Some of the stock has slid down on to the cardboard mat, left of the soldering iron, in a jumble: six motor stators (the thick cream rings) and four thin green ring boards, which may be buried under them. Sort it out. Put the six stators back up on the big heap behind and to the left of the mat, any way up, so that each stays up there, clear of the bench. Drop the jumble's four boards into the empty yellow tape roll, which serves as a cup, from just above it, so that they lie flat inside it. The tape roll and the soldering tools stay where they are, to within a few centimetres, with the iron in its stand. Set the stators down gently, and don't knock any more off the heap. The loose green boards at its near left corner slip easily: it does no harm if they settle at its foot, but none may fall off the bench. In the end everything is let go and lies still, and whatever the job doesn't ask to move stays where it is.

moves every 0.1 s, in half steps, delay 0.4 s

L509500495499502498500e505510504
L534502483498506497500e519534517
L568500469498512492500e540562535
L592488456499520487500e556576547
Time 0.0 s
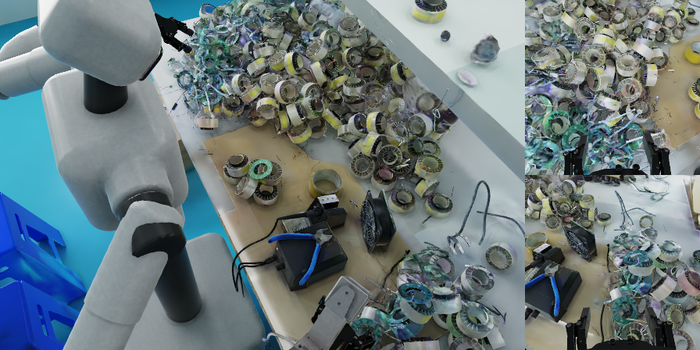C553 R539691315556558558572500430070e427684279 L448694513581559501501499400070e343676453

L597476453501520486500e566574553
L584472458503518489500e563558547
L559476470502512492500e545536535
L526486485501506497500e521516518
L507494496
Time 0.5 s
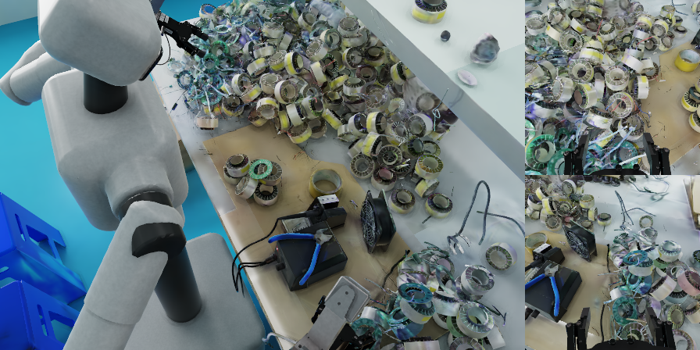C553 R539691315556558558572500430070e427684279 L461694508583555493493498400070e350686459

L503498498
hold
hold
hold
hold
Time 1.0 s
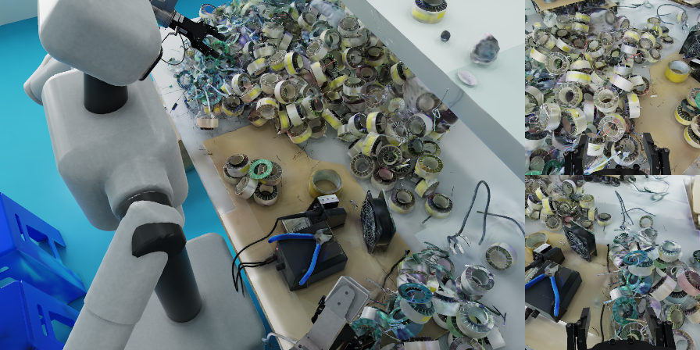C553 R539691315556558558572500430070e427684279 L470690503585552488486500401070e358693465

L520504478502510499493
L538508458502520499493
L567514426500536500483e512468567
L586520408501548502487e526456596
L587532397506554506480
L585530393510554506486
L574532390520556507483
L564536389528558509490
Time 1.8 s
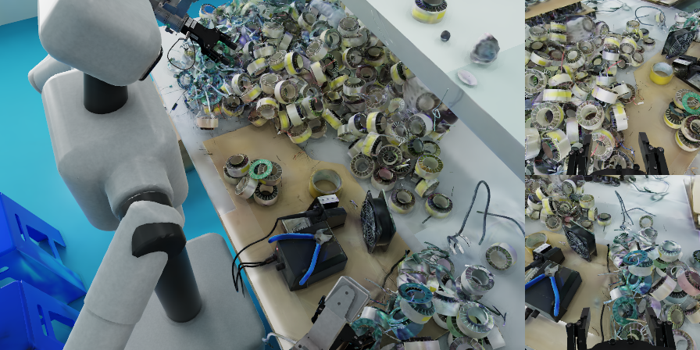C553 R539691315556558558572500430070e427684279 L480692492582551474469501405057e361690474

L544540398539556513490
L530542406548554512494e633478558
L520540404557556512495e647516535
L519536395562558509500e667520524
L510532391567558509500e674500517
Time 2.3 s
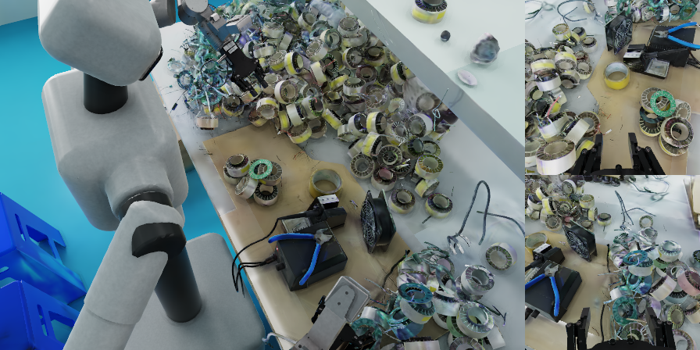C553 R539691315556558558572500430070e427684279 L499700465559562448429510431032e379675500

L503528395566556507500e676476507
L498524405558552506500
L495526418554546507500
L500540434550540507500
L503554448544534505500e633422451
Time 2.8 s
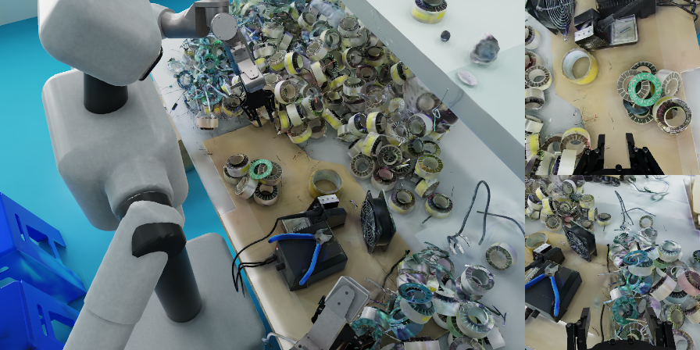C553 R539691315556558558572500430070e427684279 L502711446533588465407523472026e410672507

L505556472527518503500
L508550489510508501500
L503530498
L499514498e505492497
Le506488499
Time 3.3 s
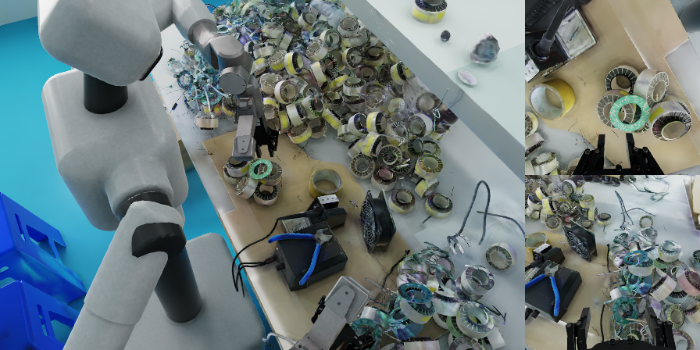C553 R539691315556558558572500430070e427684279 L502721429521598495403521515026e445657502

hold
hold
hold
hold
hold
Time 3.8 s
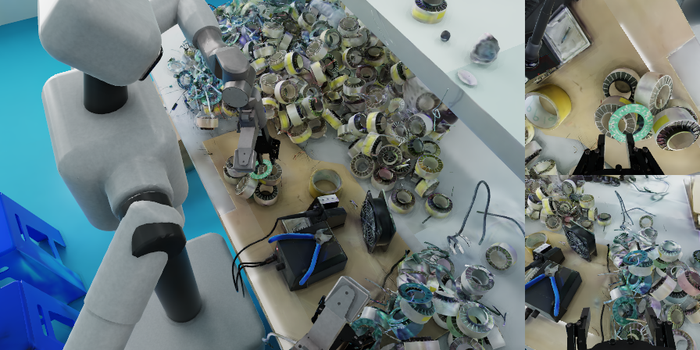C553 R539691315556558558572500430070e427684279 L502726428520598497404520517026e448655500

L501502497502500503500
L503504496503500505500
L503504498504500507500
Le517464490
L503502501e511460496
L507502508
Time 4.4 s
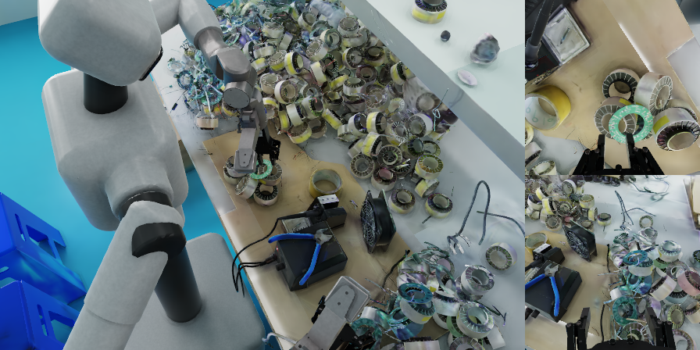C553 R539691315556558558572500430070e427684279 L502726428519598498403519517026e449655500

L504506503
L500508500
L500508500e507474496
L500508500e509468495
L506504506
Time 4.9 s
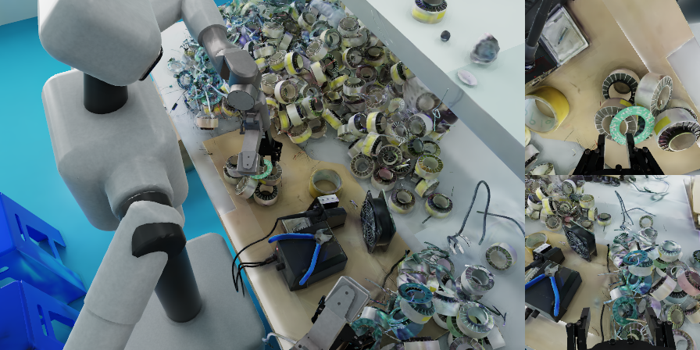C553 R539691315556558558572500430070e427684279 L503727428516599499403516517026e452650498

L502506503
L501508502
L500508500
L500510500e506484494
L500510500e506482494
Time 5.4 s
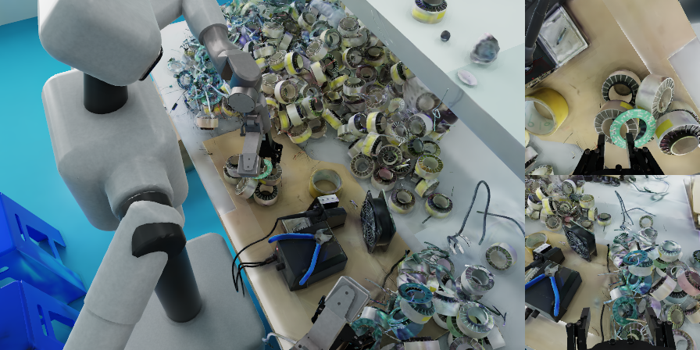C553 R539691315556558558572500430070e427684279 L503729428516599499403516517026e453646497

L503506505
L501506502
L502506499
L500508500
L500510500
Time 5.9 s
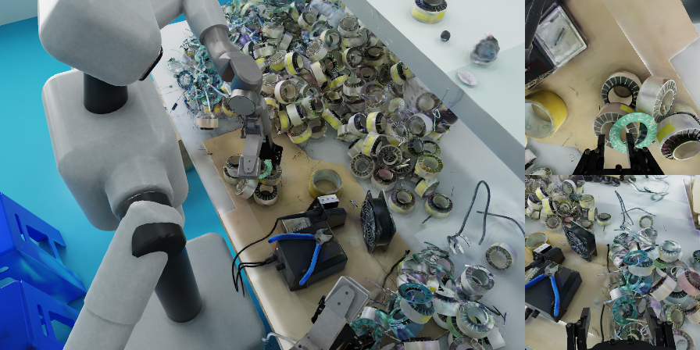C553 R539691315556558558572500430070e427684279 L503731428516599499403516517026e454645497

L500510500
L500508500
L500508500e504494495
L501508502e504494495
L500500500
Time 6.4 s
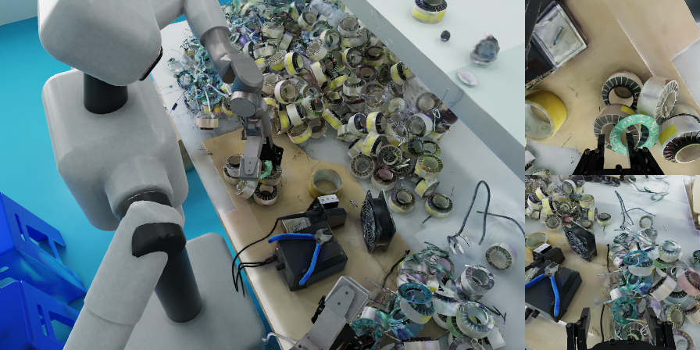C553 R539691315556558558572500430070e427684279 L504732428516599499403516517026e454645497

L500500500
hold
hold
L500504500500500500494
L500506500500500500494
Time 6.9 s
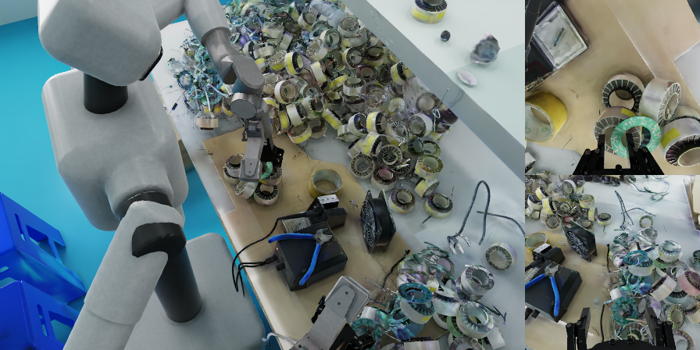C553 R539691315556558558572500430070e427684279 L504733427516599499403516518025e455645496

L500506500500500500488
L499504503500500500489
L498502501500500500490
L500502500500500500492
L500502500500500500495
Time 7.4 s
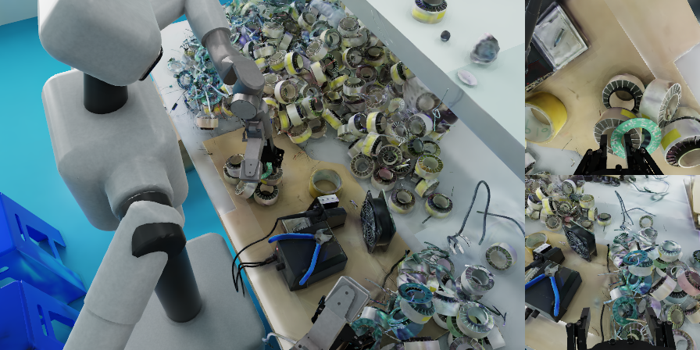C553 R539691315556558558572500430070e427684279 L504733427517599499403517518019e455645496

L500502500500500500495
L503486501500498500504
L507472501
L534466499499492503500
L557470500497486504500
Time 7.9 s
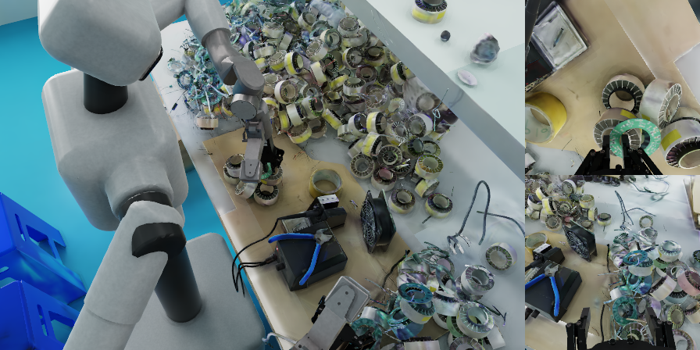C553 R539691315556558558572500430070e427684279 L504734427517599498403517518014e455645496

L591484499498474505500
L609494499498466508500
L624508497495458512500
L627520498494454515500
L613526497497460511500e559514405
